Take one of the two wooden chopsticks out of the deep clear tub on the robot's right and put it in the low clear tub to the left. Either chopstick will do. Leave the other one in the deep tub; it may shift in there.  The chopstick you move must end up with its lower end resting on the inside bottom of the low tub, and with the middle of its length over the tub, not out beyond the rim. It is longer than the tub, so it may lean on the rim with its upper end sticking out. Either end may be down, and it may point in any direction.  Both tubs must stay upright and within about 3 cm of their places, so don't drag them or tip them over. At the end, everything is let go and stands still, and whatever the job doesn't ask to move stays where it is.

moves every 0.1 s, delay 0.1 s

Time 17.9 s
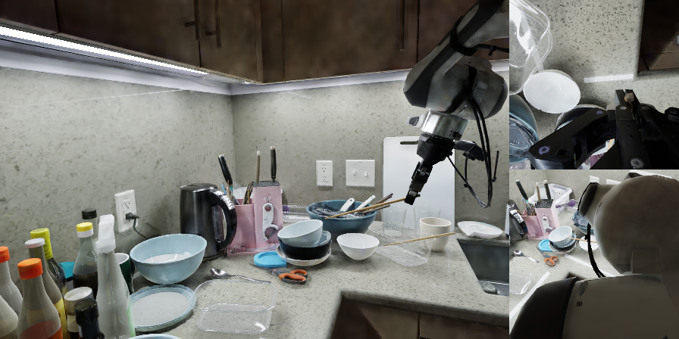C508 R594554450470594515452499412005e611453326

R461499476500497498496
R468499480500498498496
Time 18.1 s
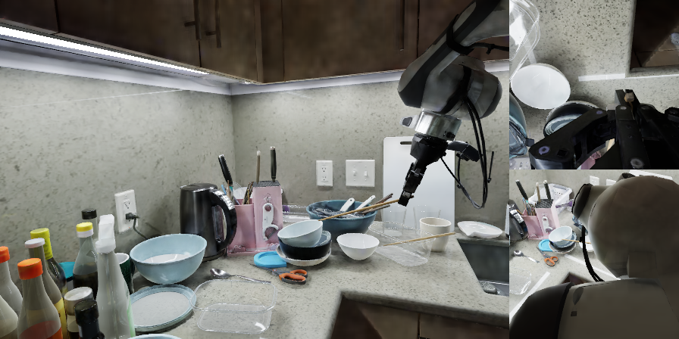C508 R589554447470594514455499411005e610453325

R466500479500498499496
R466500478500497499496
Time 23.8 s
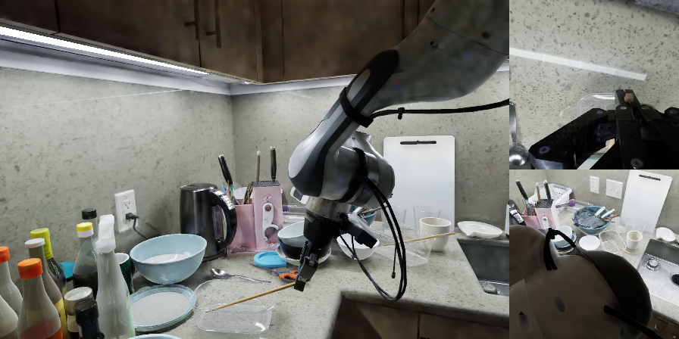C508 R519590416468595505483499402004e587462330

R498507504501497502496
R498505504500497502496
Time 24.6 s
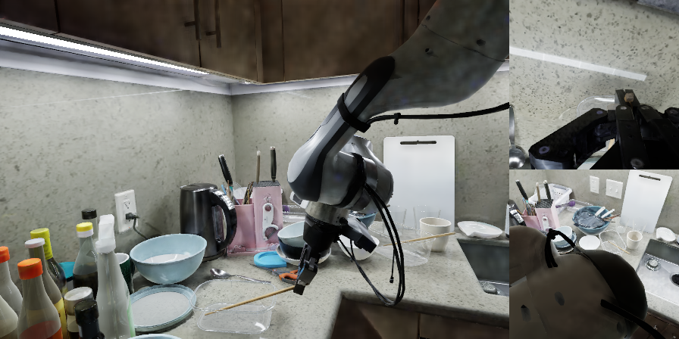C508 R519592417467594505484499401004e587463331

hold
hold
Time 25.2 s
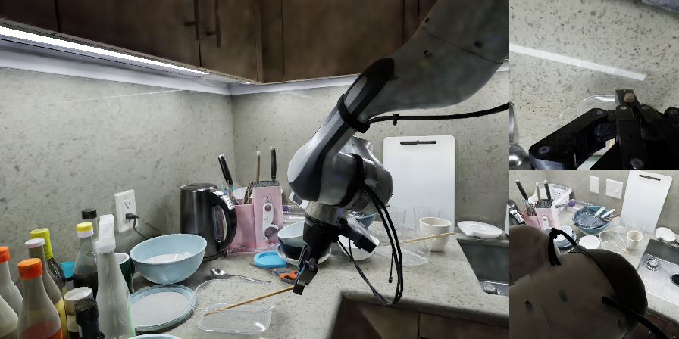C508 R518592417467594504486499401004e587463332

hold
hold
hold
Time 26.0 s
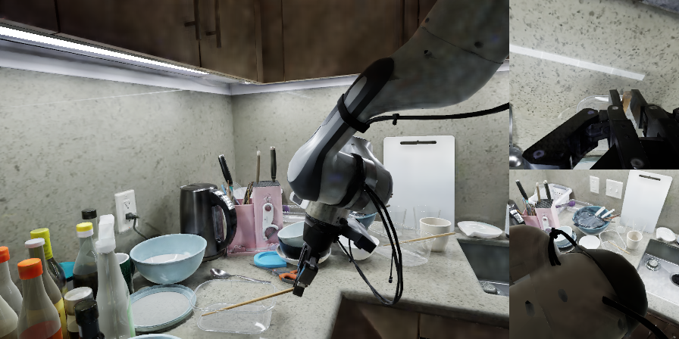C508 R518592417467594504486499401021e587463332

hold
hold
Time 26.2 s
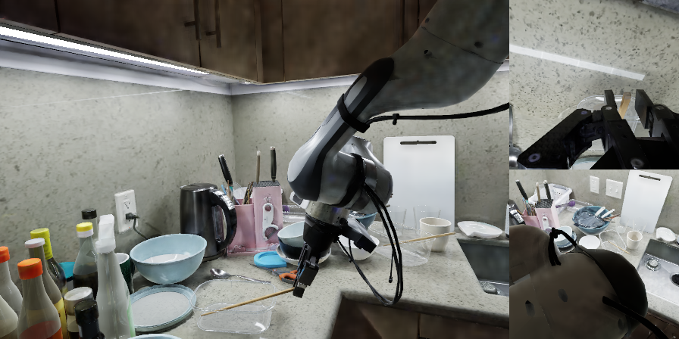C508 R519592417467594504486499401026e587463332

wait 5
R503489499500500500514
R507478498500500500514
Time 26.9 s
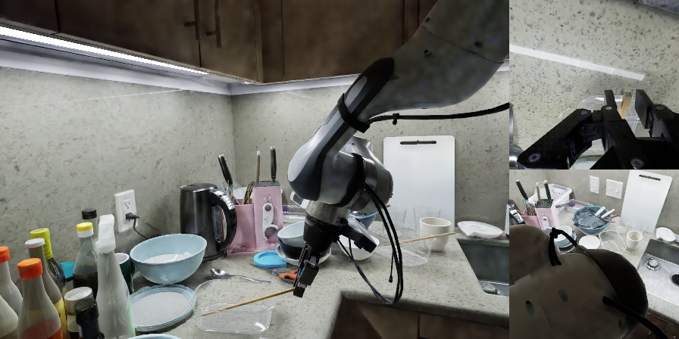C508 R519592417467594504486499401028e587463332

R513461497500500500531
R519447495501500499521
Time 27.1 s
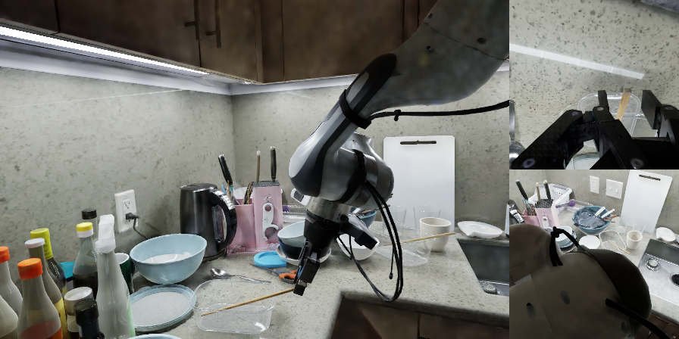C508 R519589417466594503486498401040e588462331

R525437493501500498535
R529433490501501498525
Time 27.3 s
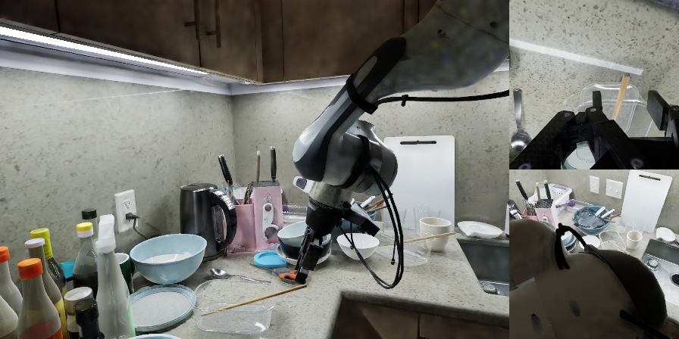C508 R520581418465593504487499401054e591459328

R524452489500502497516
R518474489500502497506
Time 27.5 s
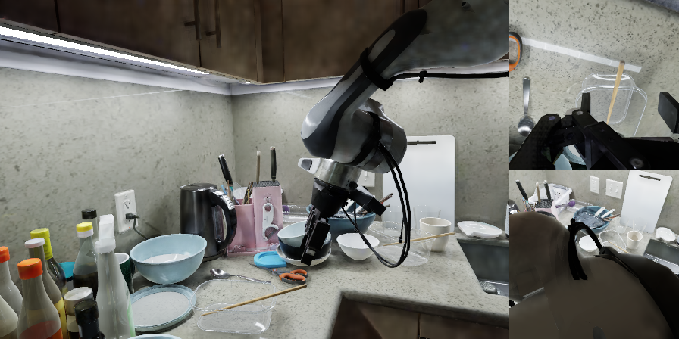C508 R523571418464593504487499401072e595455324

R512494490499502497500
R508507493499502496500
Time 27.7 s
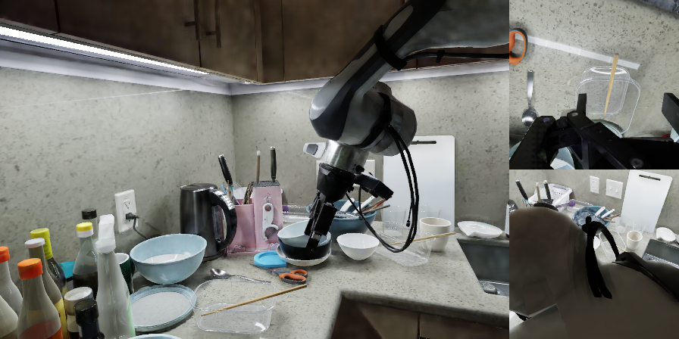C508 R525565417463593504488499401075e598453320

R506510496499503496500
R505508498500503496500
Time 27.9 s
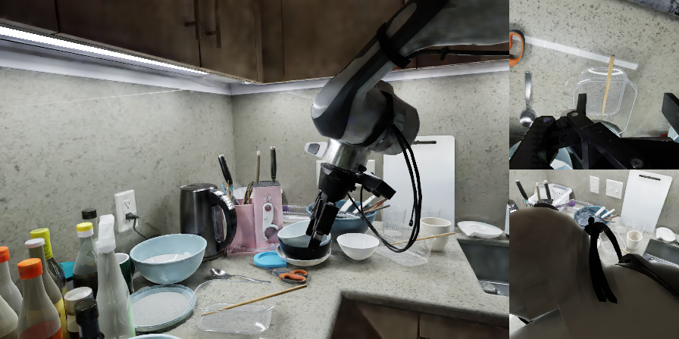C508 R526565416464593503488499401075e599453320

R503506500500502497500
R501503501
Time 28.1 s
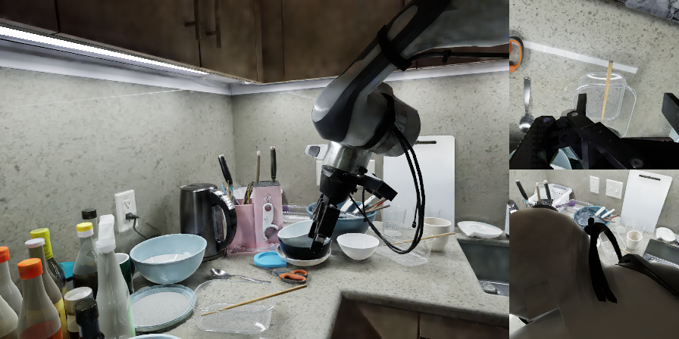C508 R527566415466594503487498401075e599453320

R499501502
R498501502
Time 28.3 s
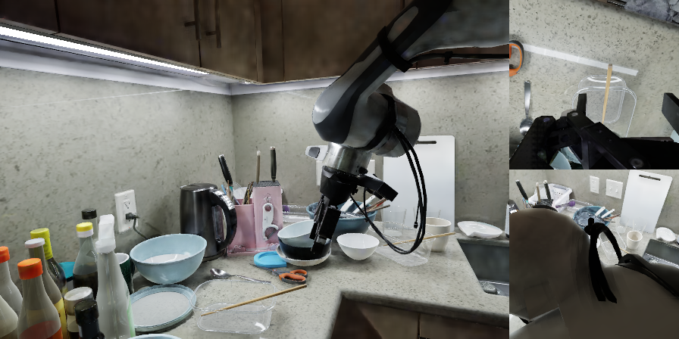C508 R528567415467594503486498401075e599453320

R498500502
R498500502
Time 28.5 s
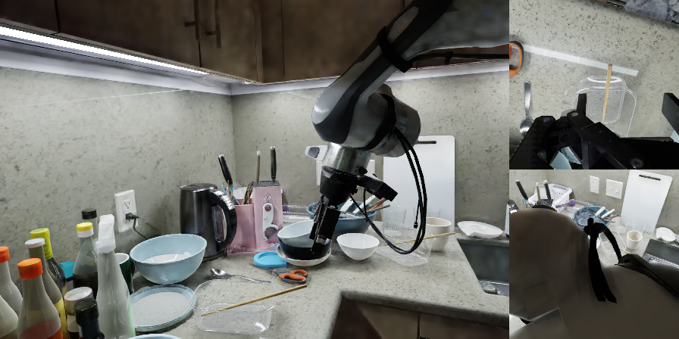C508 R527567415467594503486498401075e599453320

R499501502
R500501502
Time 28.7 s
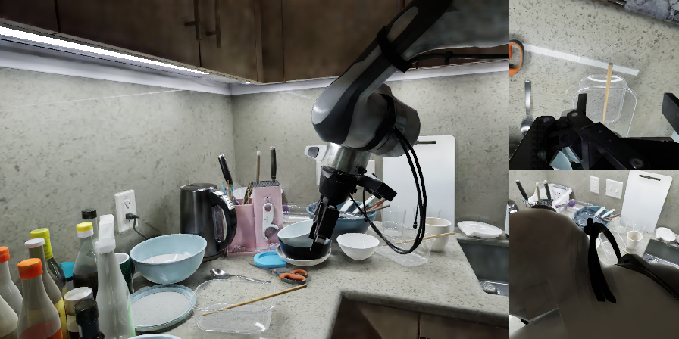C508 R527567415467594504486499401075e599453320

hold
hold
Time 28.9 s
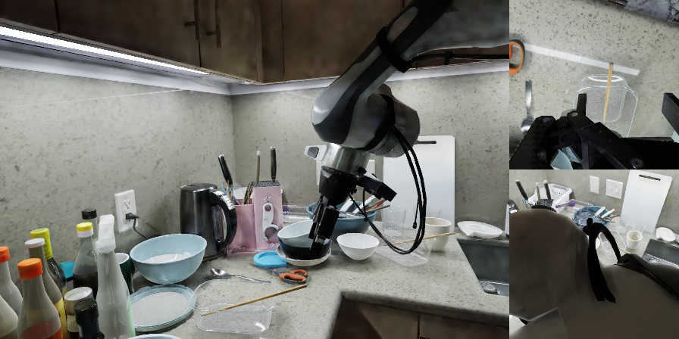C508 R527567416467594504486499401075e598453320

hold
hold
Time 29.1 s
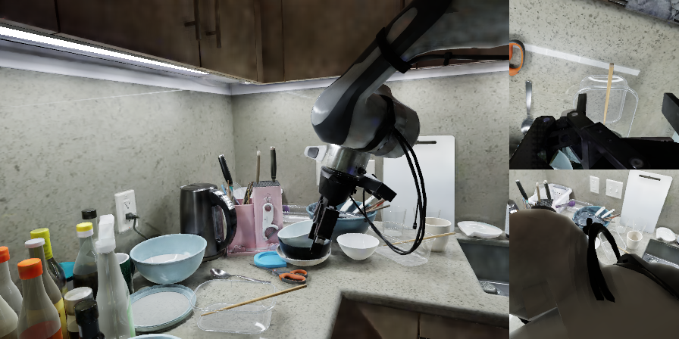C508 R527567416467594504486499401075e598453320

hold
hold
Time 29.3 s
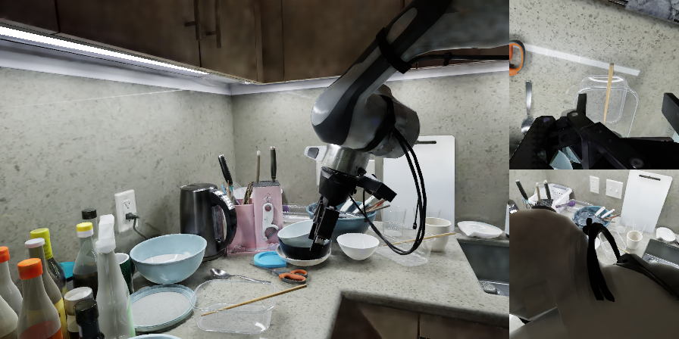C508 R527567416467594504486499401075e598453320

hold
hold
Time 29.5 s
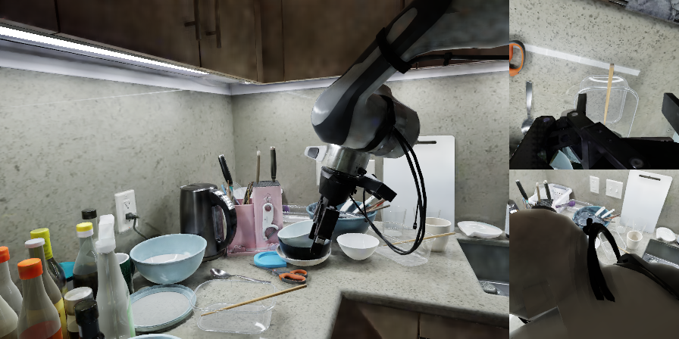C508 R527567416467594504485499401075e598453320

hold
hold
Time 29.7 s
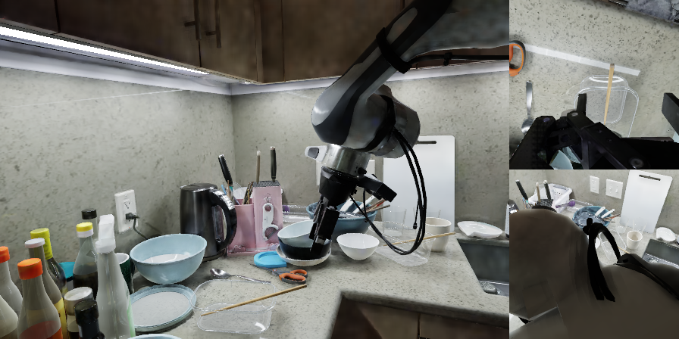C508 R527567416467594504485499401075e598453320

hold
hold
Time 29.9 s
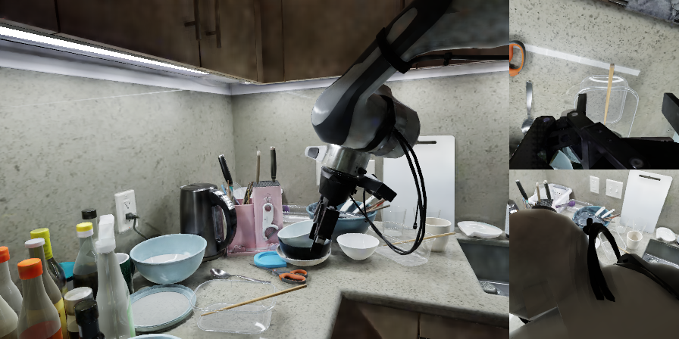C508 R527567416467594504485499401075e598453320

hold
hold
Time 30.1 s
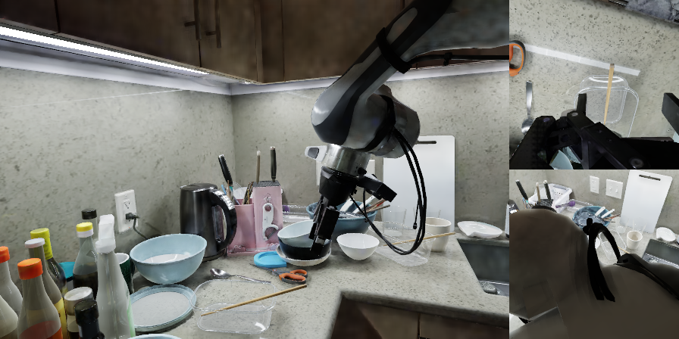C508 R527567416467594504485499401075e598453320

done
